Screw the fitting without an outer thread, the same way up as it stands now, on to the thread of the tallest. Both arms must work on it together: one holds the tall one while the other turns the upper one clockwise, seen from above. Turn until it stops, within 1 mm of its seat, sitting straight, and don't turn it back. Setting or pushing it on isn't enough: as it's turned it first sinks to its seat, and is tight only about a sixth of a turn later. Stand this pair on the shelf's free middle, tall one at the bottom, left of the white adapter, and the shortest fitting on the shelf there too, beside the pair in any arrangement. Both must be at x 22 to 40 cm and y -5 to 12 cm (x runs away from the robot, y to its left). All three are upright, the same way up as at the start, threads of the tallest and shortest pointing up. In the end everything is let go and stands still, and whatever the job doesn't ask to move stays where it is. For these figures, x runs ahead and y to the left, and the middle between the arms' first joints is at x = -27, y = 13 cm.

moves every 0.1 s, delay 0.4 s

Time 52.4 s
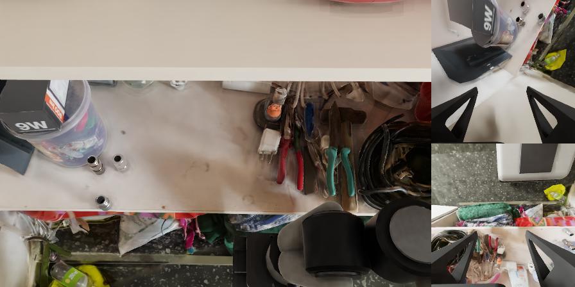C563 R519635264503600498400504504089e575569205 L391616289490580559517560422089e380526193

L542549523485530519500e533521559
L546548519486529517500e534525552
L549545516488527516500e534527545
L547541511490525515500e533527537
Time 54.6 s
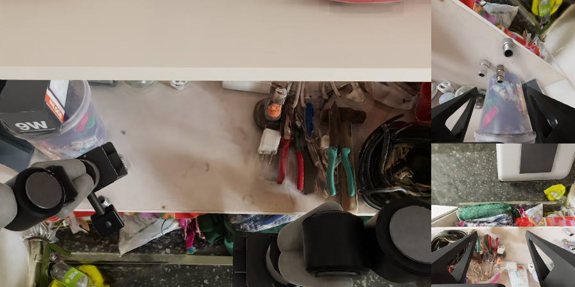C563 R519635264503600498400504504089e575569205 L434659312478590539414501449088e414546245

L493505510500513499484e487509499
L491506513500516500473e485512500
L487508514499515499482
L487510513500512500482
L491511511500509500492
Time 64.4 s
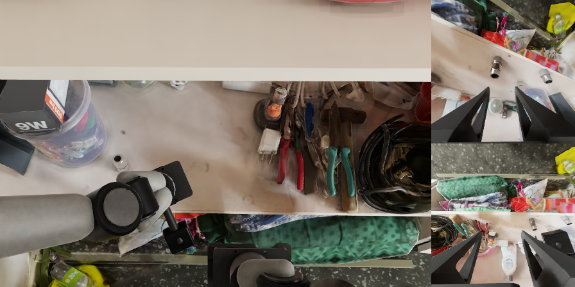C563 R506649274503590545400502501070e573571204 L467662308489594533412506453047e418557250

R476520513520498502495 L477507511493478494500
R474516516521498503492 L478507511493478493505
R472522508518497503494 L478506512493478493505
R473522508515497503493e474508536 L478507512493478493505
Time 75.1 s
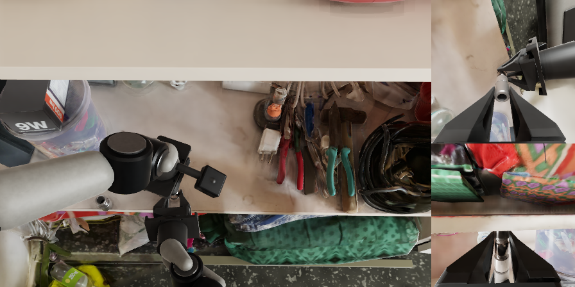C563 R473680310494543590400500493026e535601235 L473663308500600500448500415026e421566252

L503502501500548499490
L504503501500536499490
L505503500500524499490
L505503500500520499490
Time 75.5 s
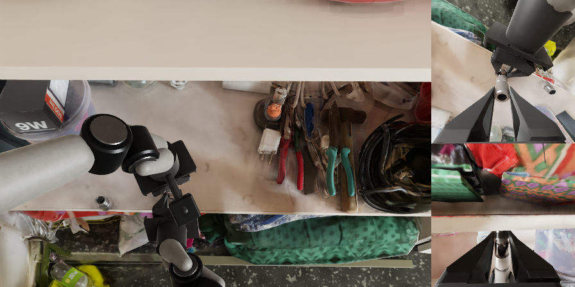C563 R472680310493543590400500493026e535601235 L472664308499600500404500471026e424566253

L504503499500519499490
L504503499500519499490
L505502499500520499490
L504504499500520499490
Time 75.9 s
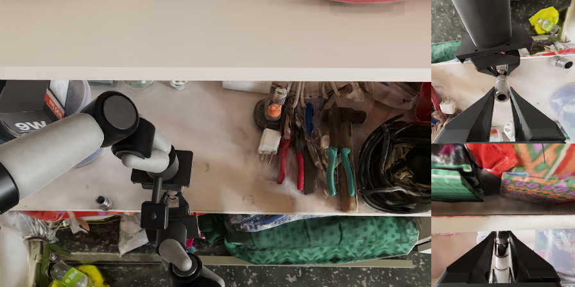C563 R472680310493543590400500493026e535601235 L472664308499600500401499516026e432568253

L504502499500520499490
L500500500500500500490
L500500500500500500490
L500499500500503499490
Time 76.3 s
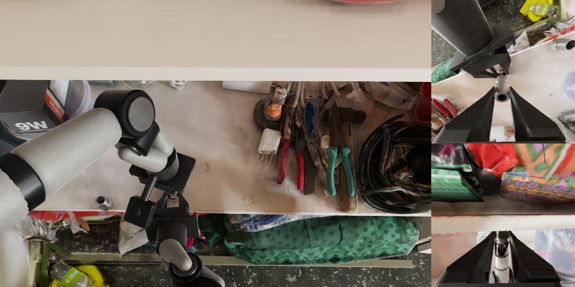C563 R472680310494543590400500493026e535601235 L473664308499600500410499543026e438569253

hold
hold
hold
hold
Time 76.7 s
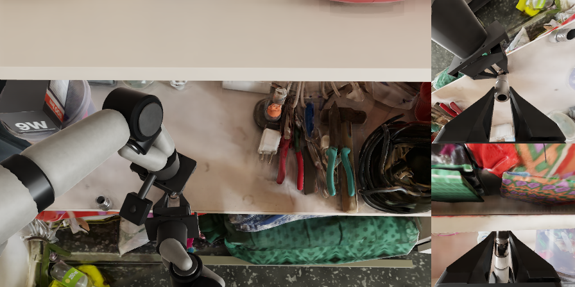C563 R473680310494543590400500493026e535601235 L473664309501600500412500548026e439569253

L500499500500500500521
L500500500500500500521
L500500500500500500518
hold
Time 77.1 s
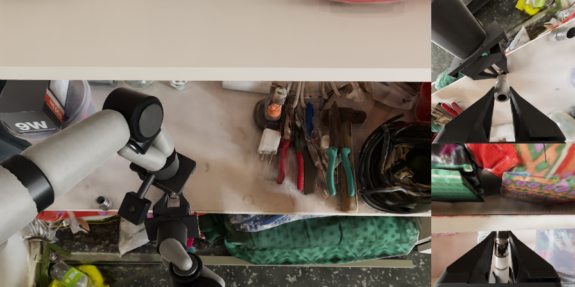C563 R473680310494543590400500493026e535601235 L473664309500600500412500548026e439570253

hold
hold
hold
L500496500
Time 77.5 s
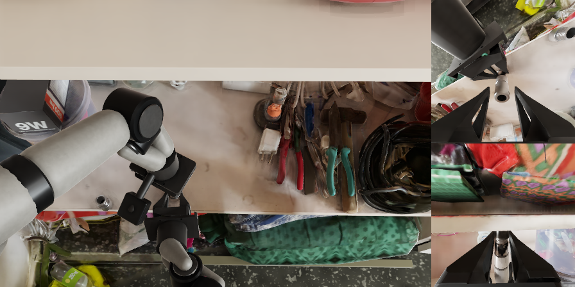C563 R472680310494543590400500493026e535601235 L473664309500600501412500548045e438569253

L500492500
L498484501
L497475502
L493474502502498500500
Re495495505 L488477500503495501500
R500498500e496493506 L476490499506489501500
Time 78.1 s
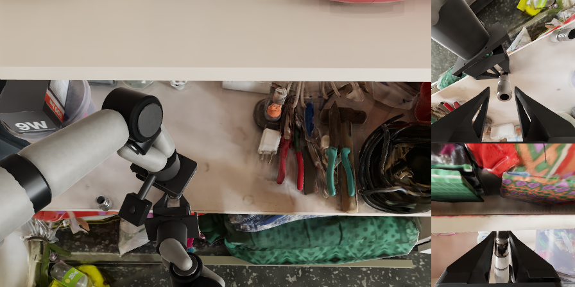C563 R472680310494543590400500493026e535601235 L474662308502600500412501548045e436567253

R501496502 L469499499509485500500
R506494503 L460509496510482500506
R511492505 L457514495511480500506
R523492509 L458515494512479499506
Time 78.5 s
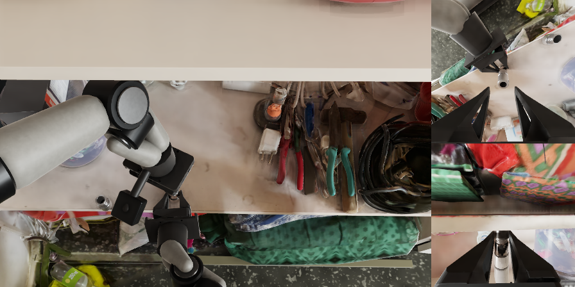C563 R473680310493543590400501492026e535599236 L470654307502600506408499540045e425560252

R531493511 L459515494512479499500
R538495512 L459515493511479499500
R540495515 L460516492511479499500
R539494516 L465515492510482499505
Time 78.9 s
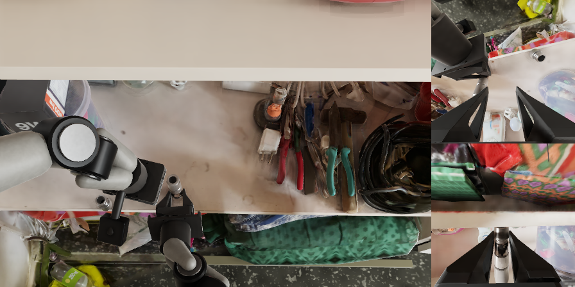C563 R476679310493543590400501492026e537597236 L457660304500598520401497517051e410556248

R539495516 L470516491508484499505
R535498514 L480511494505489499500
R528500512 L487507496503493500500
R515502507 L494504498502497500500
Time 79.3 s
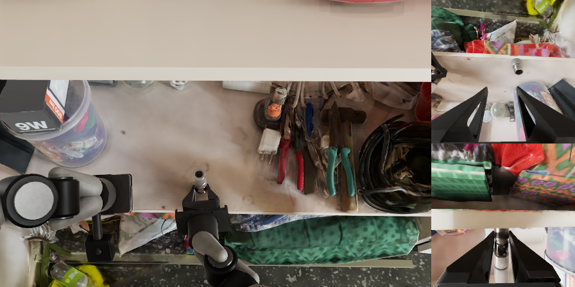C563 R490679314493544590400501492026e542594234 L442665303494593536401498488054e398556243

R507503504 L498502499
R502503501
R501501503
R501501502
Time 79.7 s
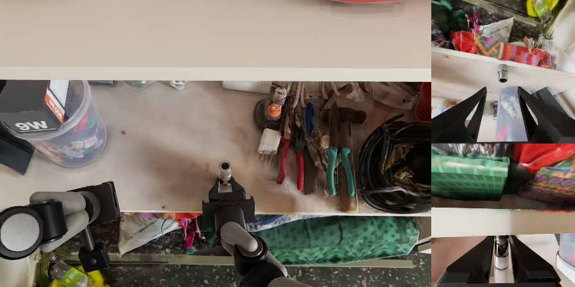C563 R501679318494543590400502492026e545592233 L436668301490591540403500476056e394558241

hold
hold
hold
R500501500500500501520 L499502500
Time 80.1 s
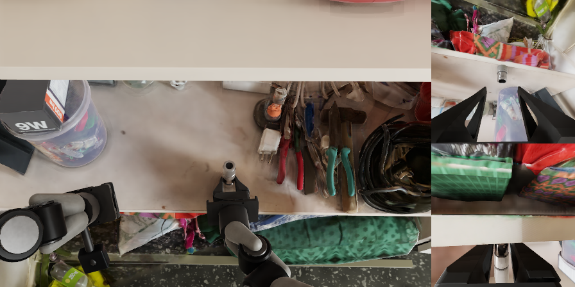C563 R502680318494543590400501493026e545593233 L436668301490591540403500476056e394558241

R500501500500500501520 L500504500
R499501500500500501518 L500507500
R498499501 L502510500
R498498498 L501513502
R500498494 L504515502
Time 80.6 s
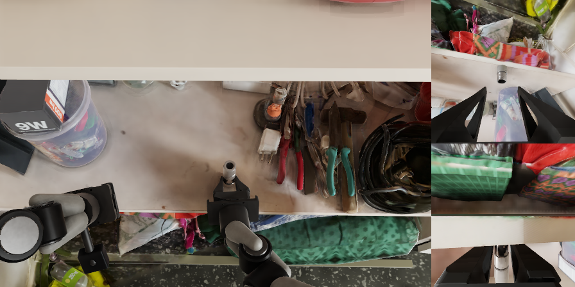C563 R503681318494543590400501493043e544594233 L436669301490591540403500476056e394559241

R502497487 L503515504
R504497480 L503515505
R509495476 L503513505
R509492474 L504511506
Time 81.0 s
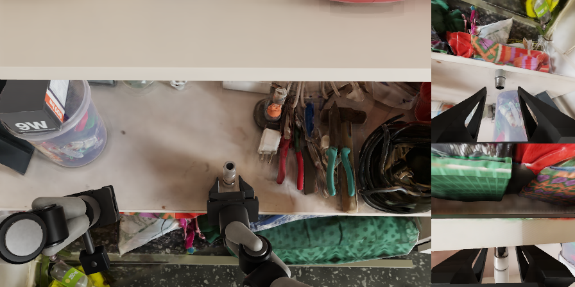C563 R501680317493542590400499492045e545593232 L435674301490591539403499476056e395562242

R513490473 L505507506
R518489474 L505504504
R529486476 L505502502
R535483477 L505500502
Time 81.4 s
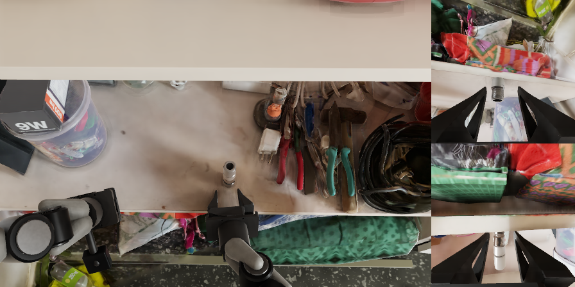C563 R502679306492543590400498492045e550590229 L434679303489591540403499475056e396566243

R535483480 L505499502500501499460
R532484483 L505499502500501499460
R521488489 L504499502500501499460
R513491492 L503500501500501500476
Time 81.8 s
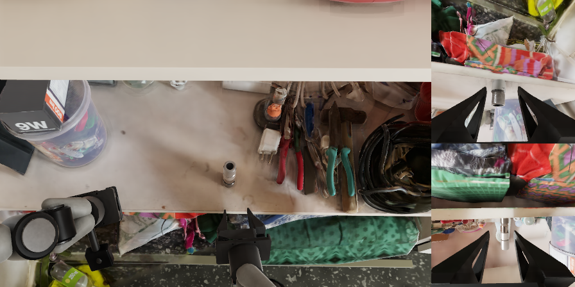C563 R511675295493543590400499493045e556584224 L434680304489591540403499475050e397567244

R505494497 L502500500500500500476
R501496499 L501500500500500500476
R500497500
R500497500
